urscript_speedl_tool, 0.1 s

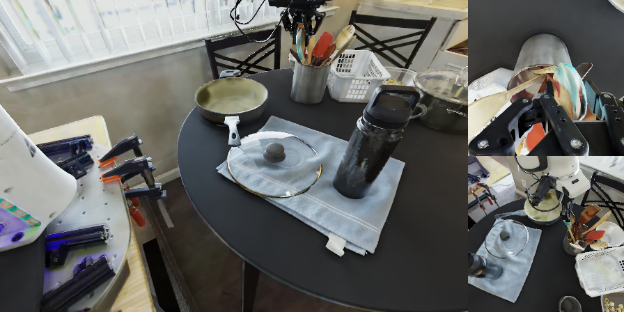R 214 249 810, 16 97 19, -80 2 59, 40. Camera 481, -3 69 73, 100 4 0

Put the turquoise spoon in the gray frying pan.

speedl(in_tool([0.000, 0.000, 0.000, 0.00, 0.00, 0.00]), a=5)
rq_move(255)
